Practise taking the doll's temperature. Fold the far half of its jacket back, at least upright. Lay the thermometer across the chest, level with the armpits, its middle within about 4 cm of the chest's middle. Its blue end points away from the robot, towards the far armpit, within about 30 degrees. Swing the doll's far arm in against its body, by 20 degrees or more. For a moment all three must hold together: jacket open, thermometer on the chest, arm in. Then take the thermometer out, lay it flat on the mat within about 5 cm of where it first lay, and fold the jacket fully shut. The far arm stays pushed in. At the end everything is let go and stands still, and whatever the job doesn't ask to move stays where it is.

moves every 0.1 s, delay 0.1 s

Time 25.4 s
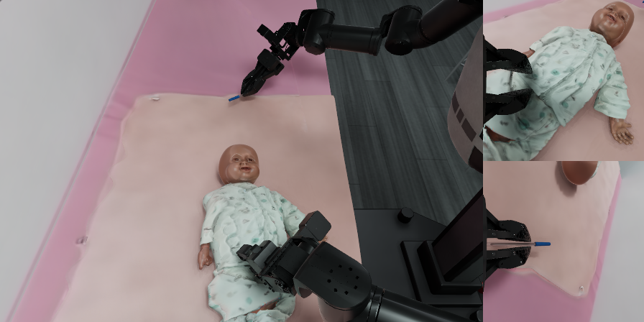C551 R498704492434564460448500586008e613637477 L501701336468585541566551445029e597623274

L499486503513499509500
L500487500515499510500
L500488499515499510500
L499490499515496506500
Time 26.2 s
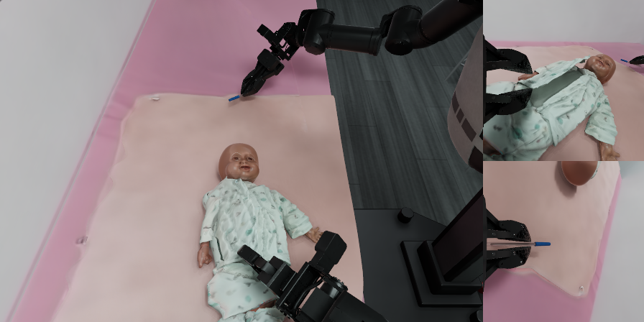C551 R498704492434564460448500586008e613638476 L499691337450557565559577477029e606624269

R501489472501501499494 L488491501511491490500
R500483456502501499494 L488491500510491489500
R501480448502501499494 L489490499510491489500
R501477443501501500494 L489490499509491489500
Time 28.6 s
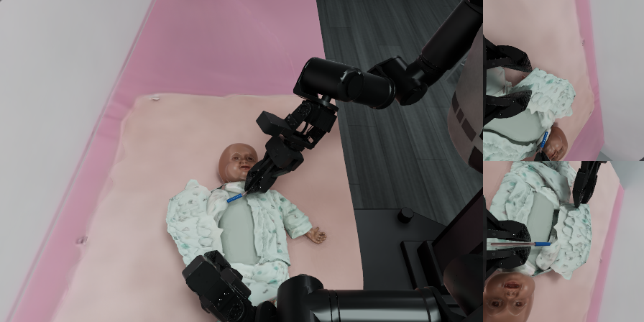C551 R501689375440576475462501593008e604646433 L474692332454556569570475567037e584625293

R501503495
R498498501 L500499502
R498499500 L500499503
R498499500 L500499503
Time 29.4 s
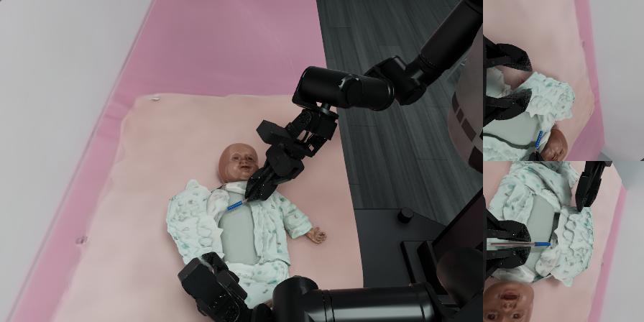C551 R502691373440576475462500592008e603646432 L472692332455556569570475566039e581624294

hold
R497508499500501499494
R495515497
R496516498501501500494
R497513498e494497510
R499511499e492496514
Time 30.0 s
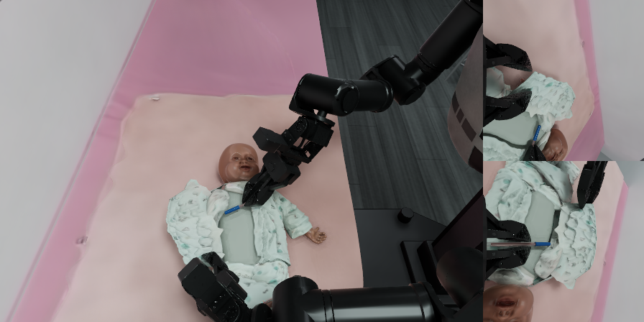C551 R500695371440576476463501593008e602645433 L472692332455556569570475566039e581624294

R499510503
R499505501501500500514
R501504501500500499509
R502503501500500499506
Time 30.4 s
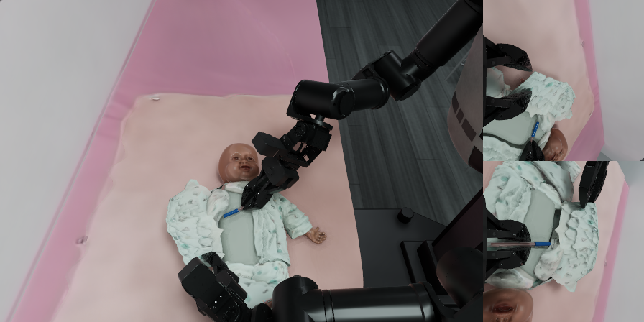C551 R499697371440576476463500593012e601644436 L472692332455556569570475566039e581624294

R502503501
R502503501
R502502501
R502502501
R501502501500500500511
R501502500500500500511
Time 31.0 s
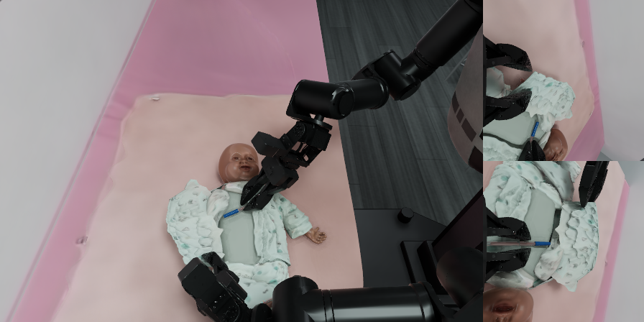C551 R499697372440576476463500593017e600644436 L472692332455556569570475566039e581624294

R501501500500500500508
hold
hold
hold
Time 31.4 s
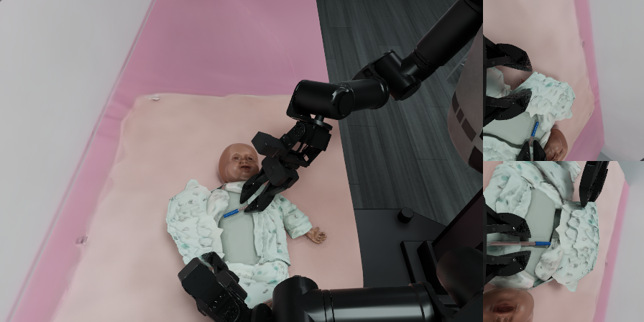C551 R499698372440576476464500593026e601644436 L472692332455556569570475566039e581624294

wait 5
R500501500500500500493
R501502499500500500493
R501502499500500500476
R501502500501500499479e496498505
R501503500501500499488e496498505
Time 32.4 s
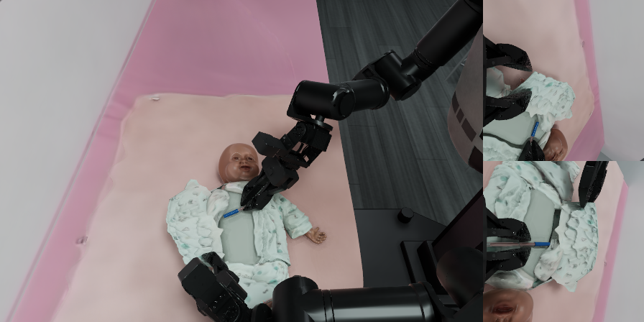C551 R499697371439576476464500593010e601645436 L472692332455556569570475566039e581624294

R501503501501499499494
R501503501500500500494
R501503501500500500494
R501502501
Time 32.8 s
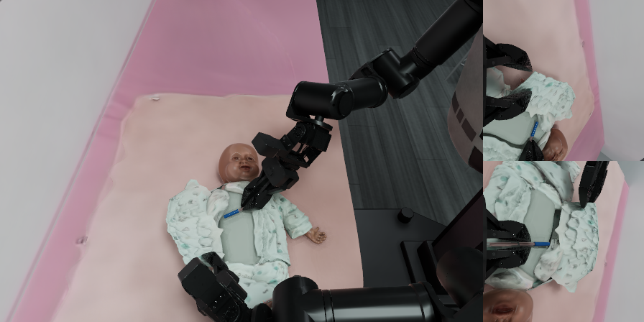C551 R499698371439576476464500593007e600644437 L472692332455556569570475566039e581624294

R501502501
R506497503
R510491505
R509481505
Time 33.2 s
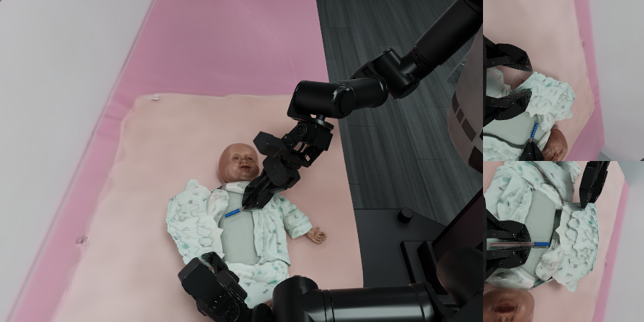C551 R501697372440576476463500593007e600644437 L472692332455556569570475566039e581624294

R505471504e495497509
R498476501e493496508
R494486501
R496493499
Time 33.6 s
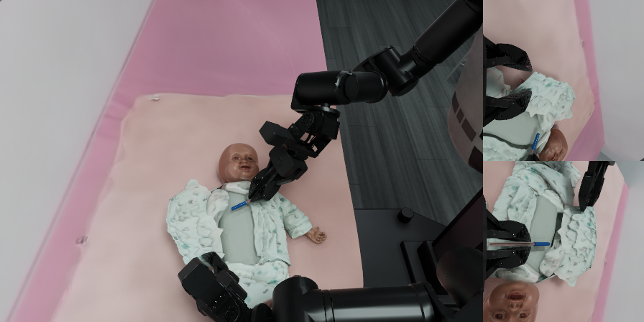C551 R504691373441577477463500593007e600644440 L472692332455556569570475566039e581624294

R496494499
R496494499
R496494499
R497495499
R498497500
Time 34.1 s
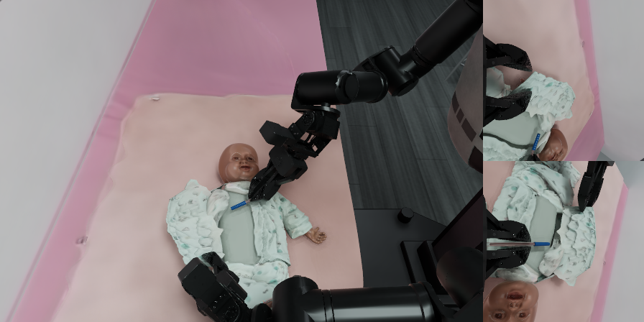C551 R504691373440577477463500593007e600644440 L472692332455556569570475566039e581624294

R498498500
hold
hold
hold
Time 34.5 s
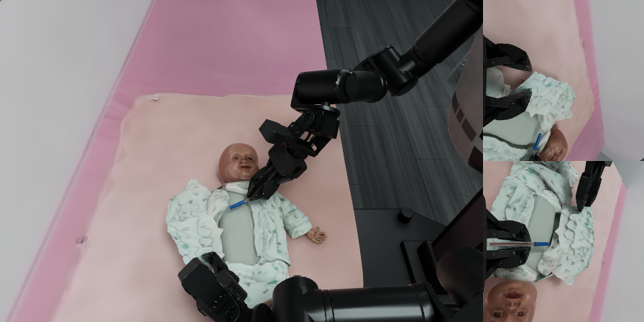C551 R503690373440576477463500593007e600644440 L472692332455556569570475566039e582624294

hold
R497494512 L503498501
R493487525 L506495502
R490483538500499502494 L508493499497503505493
R492484542e496490543 L509492498493507511493
R495487550500499502494e501488550 L510493499491509513491
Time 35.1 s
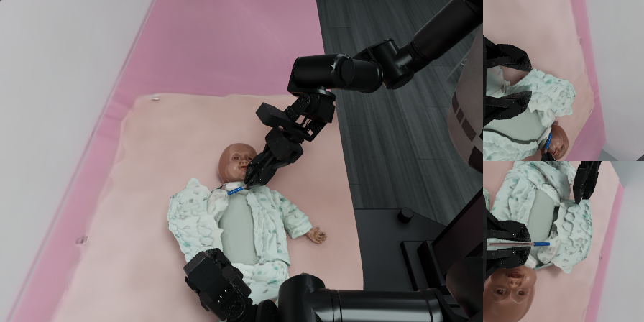C551 R501685383440576475462501592007e600642448 L475689333454555570574480564037e586626291

R495488554500498503494 L511494500491509513494
R497488555499498503494 L513495501491509512493
R500491555499498502494 L514496501491510512495
R500495556500498502494 L514497500491510513493
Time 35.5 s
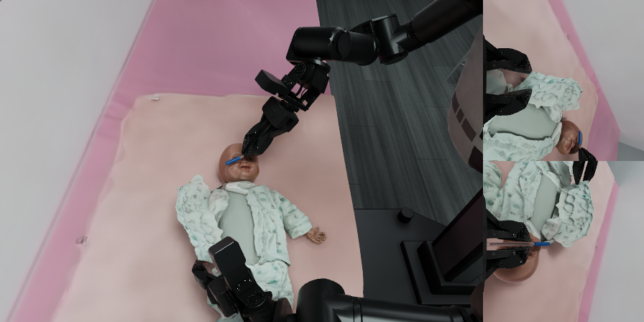C551 R500680405438573471459501591007e602637468 L478686333453555569584503555029e593628284

R499500556500498502494 L514498500491509513495
R500508556500499502494 L514500500491509512500
R501513556500499502494e525486529 L514500500491509512500
R503521554e524489523 L513500500491509512500
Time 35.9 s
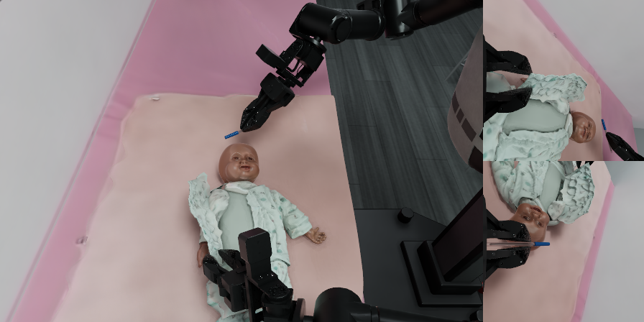C551 R499679426436570468456501590007e610629485 L483684334452555568587526541024e598628279

R502524554500499500494 L513501501491510512500
R502525554500498501494 L512502501491509512500
R502527556 L512503501491509512500
R503528554500499500494 L513506502491509512500
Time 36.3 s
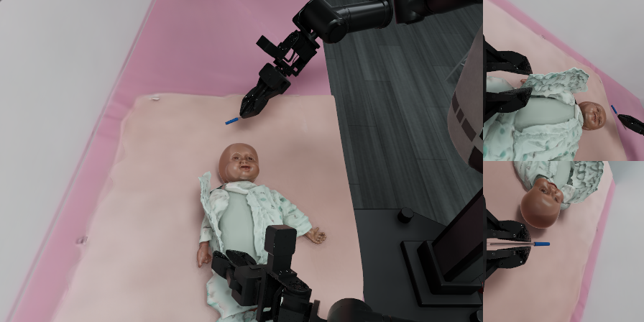C551 R498686447435567465453501588007e618624493 L488684335451554568585546525024e602628275

R502526553e510499503 L512507501491509512500
R504528555500499500494e507503500 L512508502490509511500
R502524552 L511508501490509511500
R502526554500500501494 L511508502491509512505e505502499
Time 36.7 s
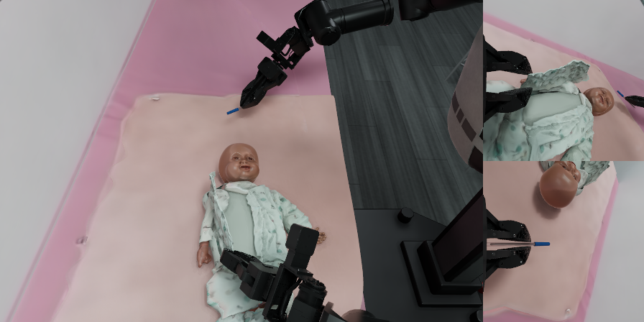C551 R498695468435566462450500587007e621623495 L492686336450555567577563506024e604627273

R500524552500499501494 L510510502491509512505e505503500
R501525545499499500494 L510511499491508511500
R499523538 L511510499491508511500
R500525521 L512511497489508508500
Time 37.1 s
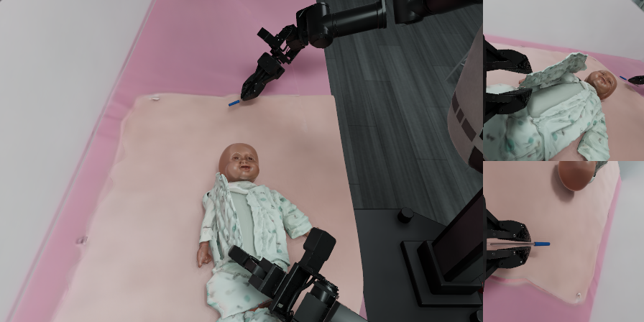C551 R498704487434564460448500585007e616625492 L496689337449554566564576487027e606627272

R500525508 L511511498487508505500
R500519500 L508509499486507502500
R501514501 L506508499485506499500
R500507500500500501514 L503507500485504494500
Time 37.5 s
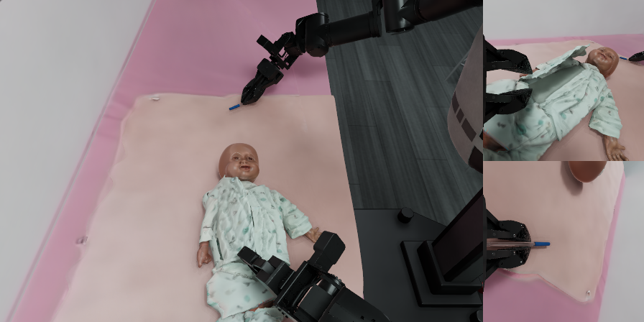C551 R498713491434564460449500586007e610628486 L500695336454566559558573463028e605625271

R500504499500500500508 L502508501485503491500
R501502499500500499505 L500507503486502491500
L500510503486502491500
L499505503492502495500
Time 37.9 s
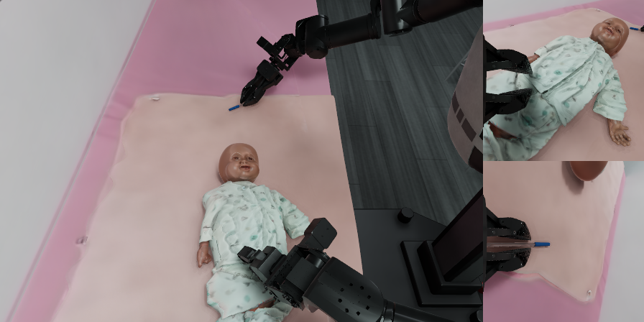C551 R498714491434564460449500586015e609628485 L501699335465582545565556449028e601625273

L498500502
L499501497
L500501498
hold
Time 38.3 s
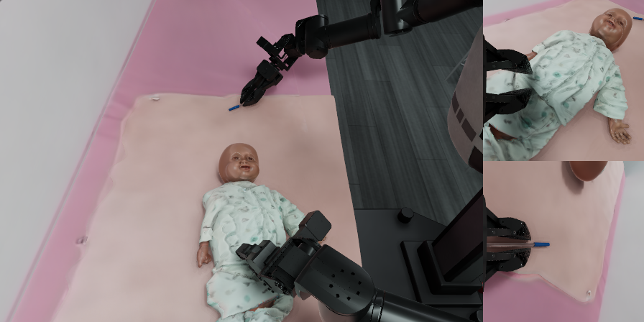C551 R498714491434564460449500586015e609628485 L501699336467585542566552446028e598625275

hold
R500500500500500500514 L504500495
R500500500500500500514 L508499490
R503488501500500500526 L509486489
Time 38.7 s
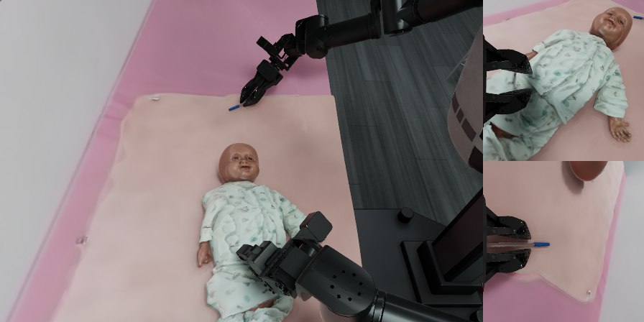C551 R498714491434564460449500586021e609628486 L502699335468585542566552445028e599624274

R505476503500500500520 L507472490
R507463506501499501540 L505459491501499501538
R510458506500499501532 L505453491501499501538
R510459506500500501540 L504456493500500501540
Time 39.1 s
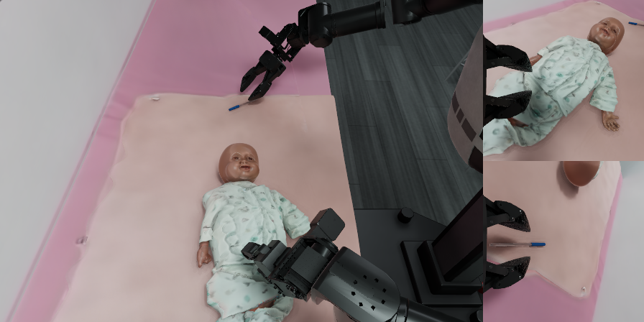C551 R501703493434564460449501586058e617623493 L505688331468585542566552446046e602620268

R510464505501500500528 L503462494500500501538
R506480502500499500518 L501478497500500501527
R502494501500499501507e504501500 L499491498500500501516
R501501499 L500499500500500500506
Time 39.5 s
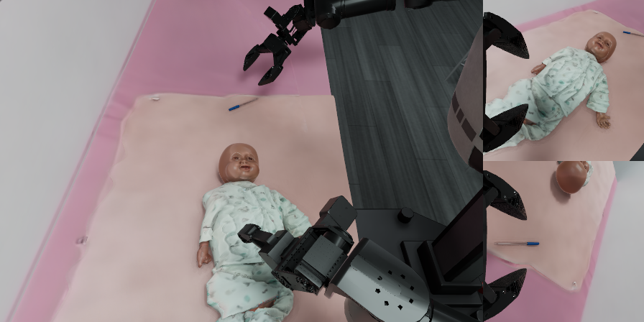C551 R503691494434564460448500586092e624616500 L506676329467585542566552446089e604616264

hold
hold
hold
hold
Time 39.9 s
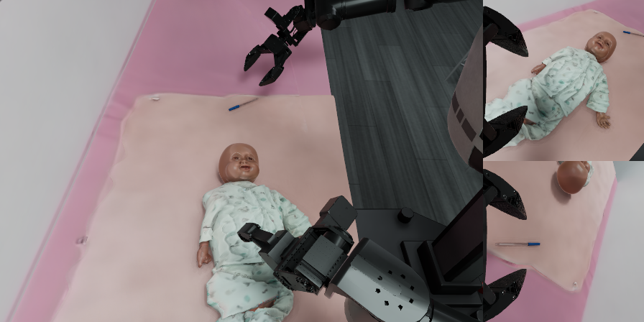C551 R504691495434564460448500586093e624617499 L506676329467585542566552446092e604616264

hold
hold
hold
hold
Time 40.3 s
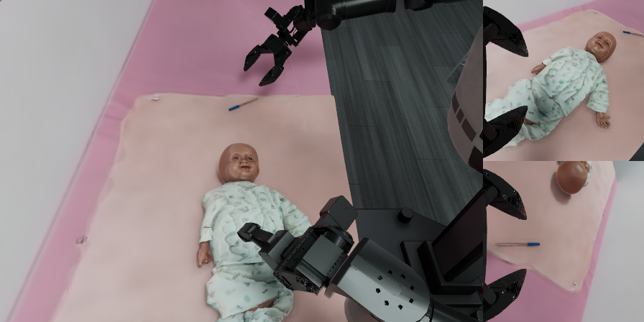C551 R504691494434563460448500586093e624617499 L506676329467585542566552446092e604616264

hold
hold
hold
hold
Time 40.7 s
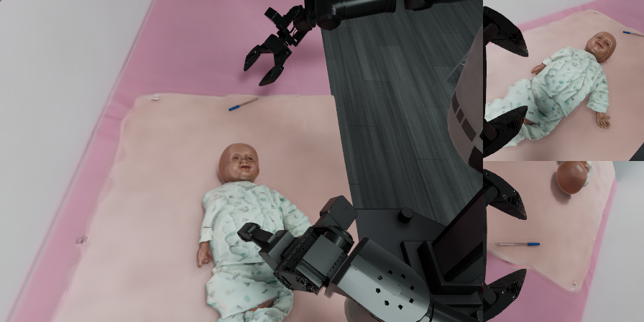C551 R504691494434563460448500586093e624617499 L506676329467585542566552446092e604616264

hold
hold
hold
hold
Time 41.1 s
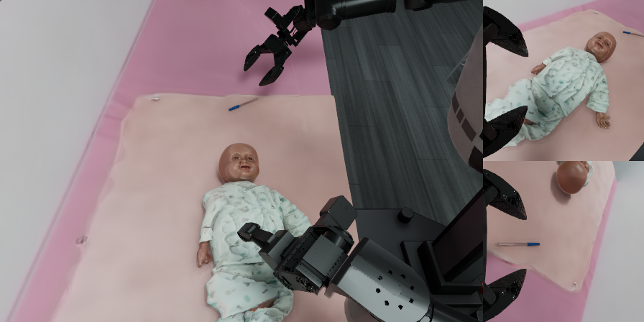C551 R504691494434563460448500586093e624617499 L506676329467585542566552446092e604616264

done
